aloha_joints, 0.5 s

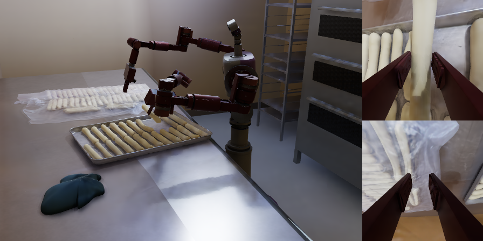R joints 16 73 2 -53 89 83 -162, 720 -218 147, 29 9 -95, -31 95 -1, 25. L joints -16 72 8 -115 -64 70 -47, 509 42 86, 48 -27 -83, -78 -58 -26, 29. Base. Camera 185 2045 777, 7 -94 -34, -100 -8 0
[-0.282, 1.258, 0.145, -2.004, -1.122, 1.214, -0.815, 0.32, 0.276, 1.269, 0.034, -0.932, 1.553, 1.453, -2.823, 0.27, 0.000, 0.000, 0.000]

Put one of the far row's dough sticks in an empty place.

[-0.208, 1.259, 0.160, -2.008, -1.032, 1.217, -0.833, 0.31, 0.276, 1.269, 0.034, -0.932, 1.553, 1.453, -2.823, 0.26, 0.000, 0.000, 0.000]
